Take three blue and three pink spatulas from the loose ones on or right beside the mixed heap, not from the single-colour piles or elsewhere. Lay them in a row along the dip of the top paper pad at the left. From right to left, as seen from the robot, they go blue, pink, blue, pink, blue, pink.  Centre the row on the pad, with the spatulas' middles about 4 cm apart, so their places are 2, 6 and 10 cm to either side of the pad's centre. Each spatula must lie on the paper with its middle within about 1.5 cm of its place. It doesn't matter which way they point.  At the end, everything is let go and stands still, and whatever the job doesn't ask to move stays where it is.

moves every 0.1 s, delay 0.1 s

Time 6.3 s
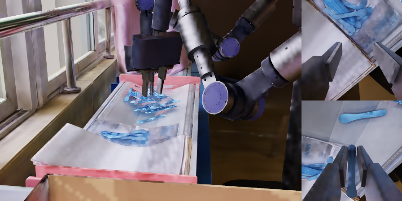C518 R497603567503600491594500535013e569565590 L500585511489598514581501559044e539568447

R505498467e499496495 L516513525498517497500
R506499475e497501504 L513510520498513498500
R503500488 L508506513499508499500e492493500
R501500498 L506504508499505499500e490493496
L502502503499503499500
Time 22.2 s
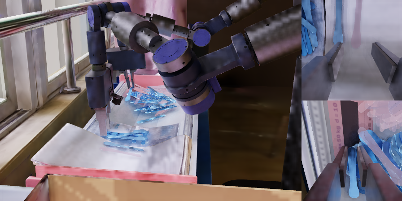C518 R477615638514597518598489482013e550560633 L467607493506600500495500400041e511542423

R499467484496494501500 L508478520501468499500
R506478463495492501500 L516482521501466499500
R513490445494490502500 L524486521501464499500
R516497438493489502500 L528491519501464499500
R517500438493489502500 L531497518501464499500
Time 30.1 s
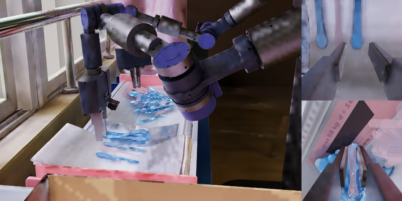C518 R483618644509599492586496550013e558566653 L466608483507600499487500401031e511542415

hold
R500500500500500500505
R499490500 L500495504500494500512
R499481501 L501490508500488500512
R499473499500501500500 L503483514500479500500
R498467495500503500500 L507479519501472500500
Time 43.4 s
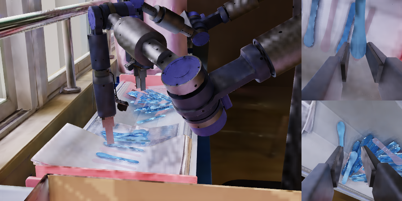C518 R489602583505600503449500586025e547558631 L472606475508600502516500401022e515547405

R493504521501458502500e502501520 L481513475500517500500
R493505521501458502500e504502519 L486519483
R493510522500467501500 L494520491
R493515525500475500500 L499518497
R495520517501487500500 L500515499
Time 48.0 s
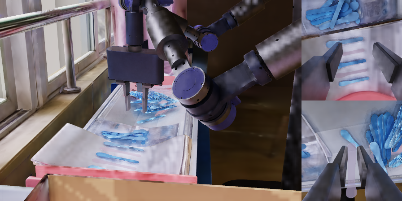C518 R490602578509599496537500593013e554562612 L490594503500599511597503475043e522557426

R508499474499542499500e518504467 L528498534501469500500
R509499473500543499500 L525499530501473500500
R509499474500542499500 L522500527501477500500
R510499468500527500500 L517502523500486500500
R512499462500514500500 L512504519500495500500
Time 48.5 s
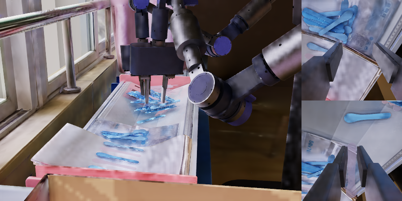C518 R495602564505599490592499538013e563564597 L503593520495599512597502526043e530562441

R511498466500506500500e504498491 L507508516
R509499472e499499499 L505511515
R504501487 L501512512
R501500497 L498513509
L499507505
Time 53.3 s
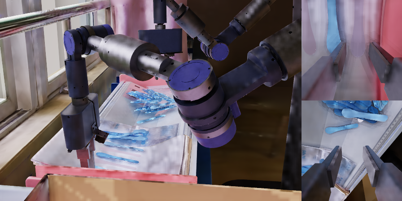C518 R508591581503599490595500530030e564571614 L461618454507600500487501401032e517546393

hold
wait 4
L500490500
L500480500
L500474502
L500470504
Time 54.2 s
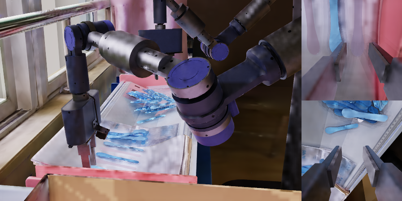C518 R508591581503599490595500530030e564571614 L462614454507600499486500401031e516544393

L502467508
L503465512
L505460519
L506456524500500501500
L505457525
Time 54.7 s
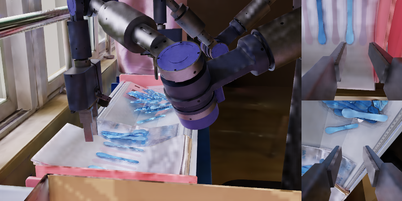C518 R508591581503599490595500530030e564571614 L463595460507600499487500401031e512538397

L505459524e490489523
L504469517e493493519
L503479512500500501500
L502490506
L501498502
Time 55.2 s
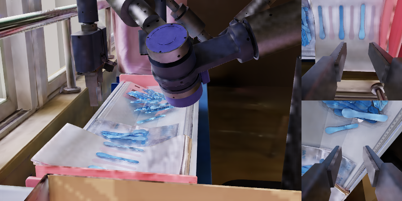C518 R508591581503599490595500530030e564571614 L465578469505600499487500401031e507533405

hold
hold
hold
hold
hold
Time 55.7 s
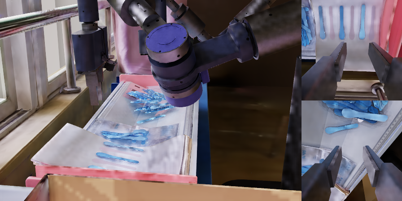C518 R508591581503599490595500530030e564571614 L465578470505600499487500401031e507533405

hold
hold
hold
hold
hold
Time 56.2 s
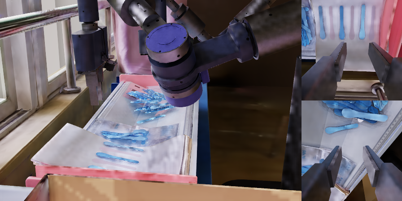C518 R508591581503599490595500530030e564571614 L465578470505600499487500401031e507533405

hold
hold
hold
hold
hold
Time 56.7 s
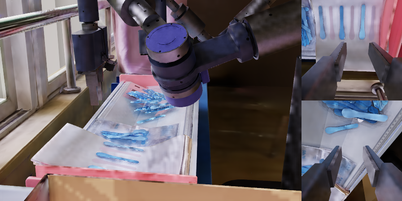C518 R508591581503599490595500530030e564571614 L465578470505600499487500401031e507533405

done
